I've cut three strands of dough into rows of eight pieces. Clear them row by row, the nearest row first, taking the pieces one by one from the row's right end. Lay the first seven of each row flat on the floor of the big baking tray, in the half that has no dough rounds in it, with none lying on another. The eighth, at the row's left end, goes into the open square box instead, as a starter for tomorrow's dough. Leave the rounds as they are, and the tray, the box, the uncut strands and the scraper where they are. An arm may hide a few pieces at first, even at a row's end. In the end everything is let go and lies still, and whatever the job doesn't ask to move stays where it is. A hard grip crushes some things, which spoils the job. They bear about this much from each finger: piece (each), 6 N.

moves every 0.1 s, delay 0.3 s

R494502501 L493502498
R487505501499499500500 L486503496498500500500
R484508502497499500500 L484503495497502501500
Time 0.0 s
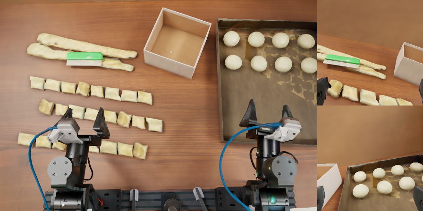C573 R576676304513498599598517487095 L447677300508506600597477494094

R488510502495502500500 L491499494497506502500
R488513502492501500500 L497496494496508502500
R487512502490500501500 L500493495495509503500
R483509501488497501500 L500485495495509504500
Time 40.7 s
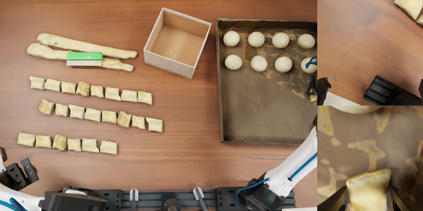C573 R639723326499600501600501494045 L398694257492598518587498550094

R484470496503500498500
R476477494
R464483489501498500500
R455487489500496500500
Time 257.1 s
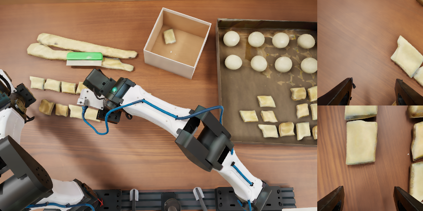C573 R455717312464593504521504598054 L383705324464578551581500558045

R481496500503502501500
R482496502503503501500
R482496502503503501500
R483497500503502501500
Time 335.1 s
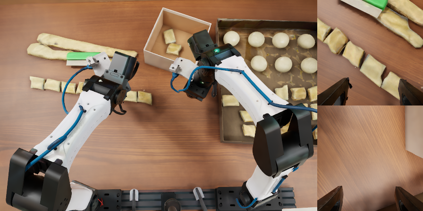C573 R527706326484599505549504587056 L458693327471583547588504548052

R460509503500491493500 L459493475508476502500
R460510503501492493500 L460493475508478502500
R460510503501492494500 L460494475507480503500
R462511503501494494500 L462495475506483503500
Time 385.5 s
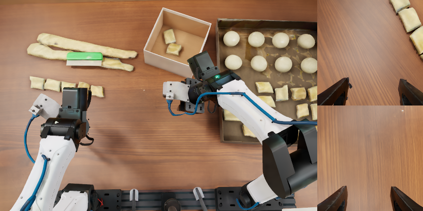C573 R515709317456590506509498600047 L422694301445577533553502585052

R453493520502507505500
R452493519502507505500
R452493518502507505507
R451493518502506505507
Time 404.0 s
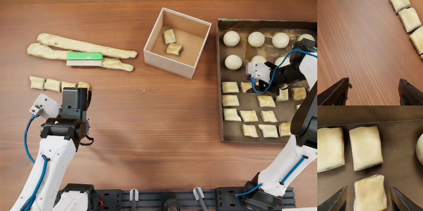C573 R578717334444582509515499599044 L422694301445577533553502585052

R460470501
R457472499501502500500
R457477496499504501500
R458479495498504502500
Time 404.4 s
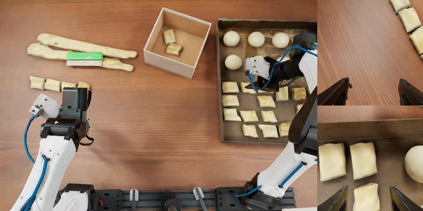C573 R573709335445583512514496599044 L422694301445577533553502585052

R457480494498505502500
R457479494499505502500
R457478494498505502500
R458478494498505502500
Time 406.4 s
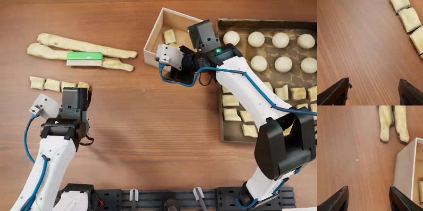C573 R503692336437576516521497598044 L422694301445577533553502585052

R459509502499507500500
R459508503500507501500
R459508503500507501500
R459509504499507500500
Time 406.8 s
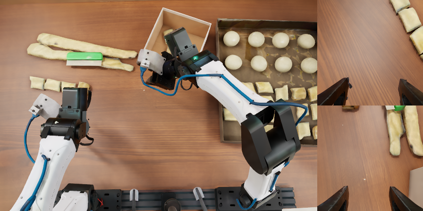C573 R490698335436575514523501597044 L422694301445577533553502585052

R458508504500507500517
R458508504501507501517
R458507504501507501508
R458508504500507501500
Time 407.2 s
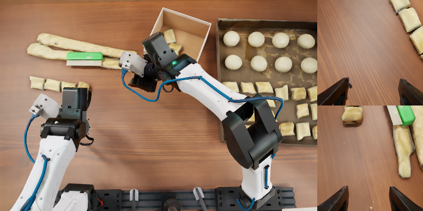C573 R476702335435575515525502597049 L422694301445577533553502585052

R458508504501507501500
R458508503501506501500
R458507503501506501500
R457507503501506501500
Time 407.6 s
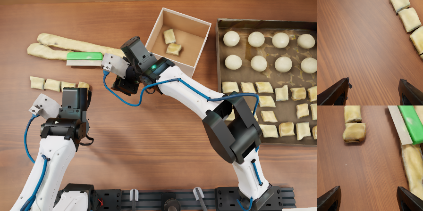C573 R462705336434573516527503596060 L422694301445577533553502585052

R458508503501506501500
R459510502501506500500
R473508501500505499500
R478511501500505499500
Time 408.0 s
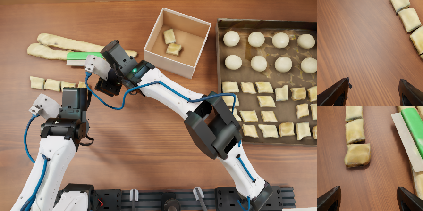C573 R448708337433572518529504596060 L422694301445577533553502585052

R480511502501505499500
R478512502502505499500
R485510498501504499500
R487509498501503499500
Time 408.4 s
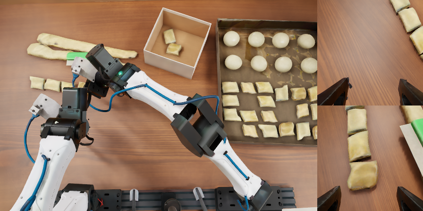C573 R438712337432571518530504595060 L422694301445577533553502585052

R488507500501503499500
R488507501501503499500
R489509499501503499500
R490508497501503499500
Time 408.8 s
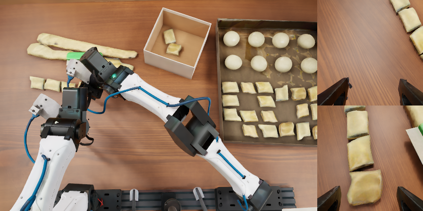C573 R434715337432571519531504595060 L422694301445577533553502585052

R491507498501503499500
R490506499501503499500
R490506499501503499500
R492505498501503499500
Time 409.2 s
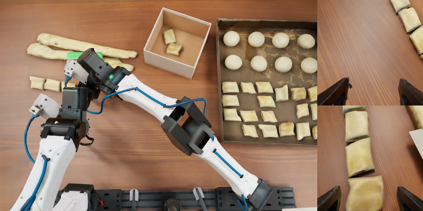C573 R431718337433571519531505595060 L422694301445577533553502585052

R495504498501503499500
R496502498501503499500
R497501499502503499500
R497500499502503499500
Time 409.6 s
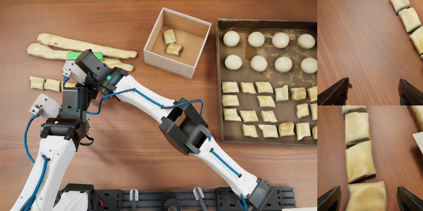C573 R429719337432571519531505595060 L422694301445577533553502585052

R497501498502503499500
R497500498
R498500499
hold
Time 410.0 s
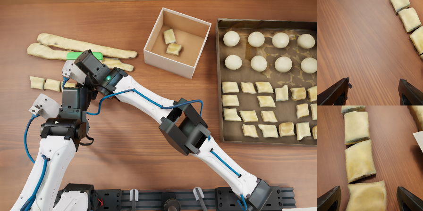C573 R429719337433572520532504595060 L422694301445577533553502585052

R501501502
hold
hold
hold
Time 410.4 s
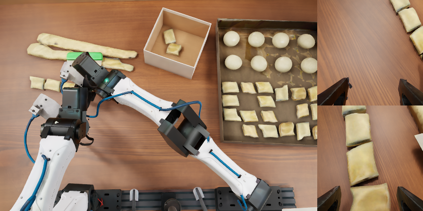C573 R428719337434572522534503594060 L422694301445577533553502585052

R504513498498500498500
R506522496498501497500
R506524496498501497500
R506527496497501497500
R503524497
R504523497
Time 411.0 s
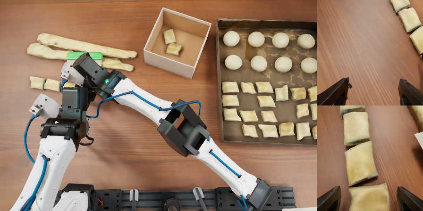C573 R429721337434572522534503594060 L422694301445577533553502585052

R505523496498500497500
R504521496498500497500
R501508500499500499500
R499498501500500500500
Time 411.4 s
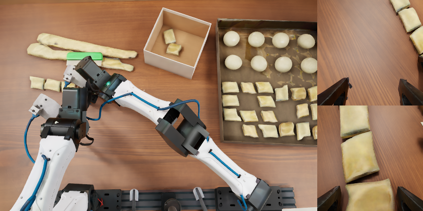C573 R429726337434572522535503594060 L422694301445577533553502585052

hold
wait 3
R499499501
hold
hold
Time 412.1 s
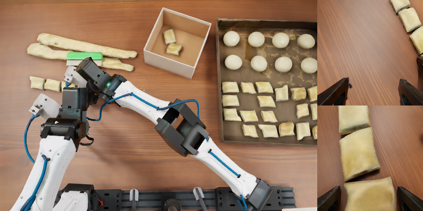C573 R429727337434572522535503594060 L422694301445577533553502585052

hold
hold
hold
R500499501500500501495
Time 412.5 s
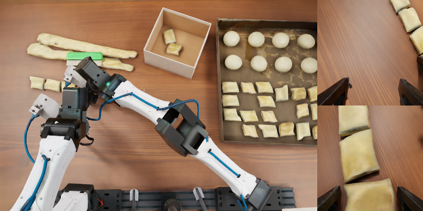C573 R429726337434572522535503594060 L422694301445577533553502585052

R500500500500500501495
R500500500500500500495
R500500500500500500495
R500500500500500500495
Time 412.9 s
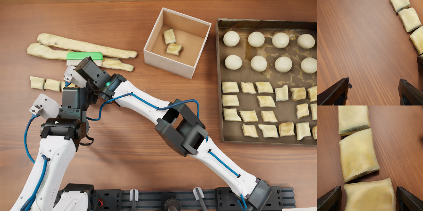C573 R429726337434572522535503594058 L422694301445577533553502585052

R500500500500500500495
R500500500500500500495
R500500500500500500495
R500500500500500500495
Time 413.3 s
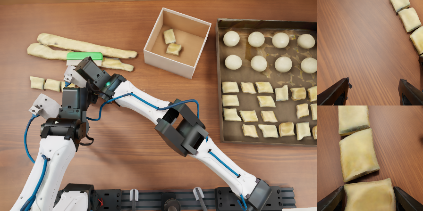C573 R429726337434572522535503594051 L422694301445577533553502585052

R500500500500500500495
hold
hold
hold
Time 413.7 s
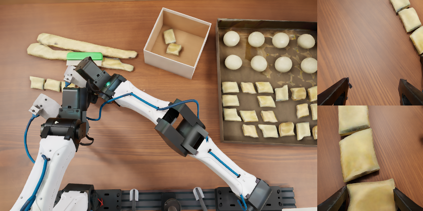C573 R429726337434572522535503594045 L422694301445577533553502585052

hold
R501494501
R502488501
R501477501501501502500
R501466501502500502500
R501455501503500503500
R501443502504500505500
R498444504505500506500
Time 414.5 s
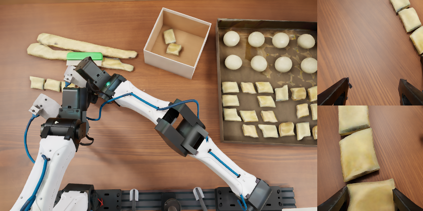C573 R429726337435572522535503594044 L422694301445577533553502585052

R499451503504500505500
R500464502503500504500
R501472502502500503500
R500472501502500503500
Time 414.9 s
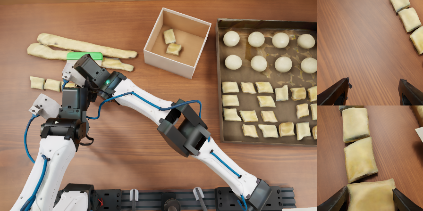C573 R429720337434571523535503594044 L422694301445577533553502585052

R500472501502500503500
R500474501502500503500
R500479501502500502500
R501492499
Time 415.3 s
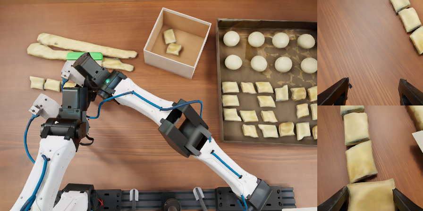C573 R429718337434571523535503594044 L422694301445577533553502585052

R502505499
R502510499
R501509499
R501508499
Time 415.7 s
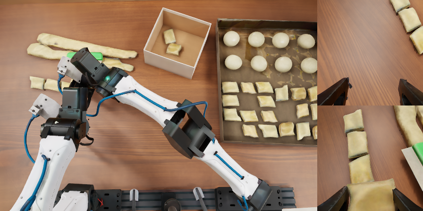C573 R428710337431568525535501594044 L422694301445577533553502585052

R501508500
R501508500
R500506500
R500506500
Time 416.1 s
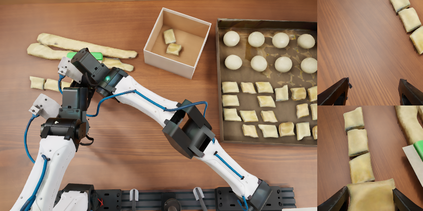C573 R429710337431569525535502594044 L422694301445577533553502585052

R500506500
R500505500
R503505500
R506505500
R511504499
R513495499
R519482500502501503500
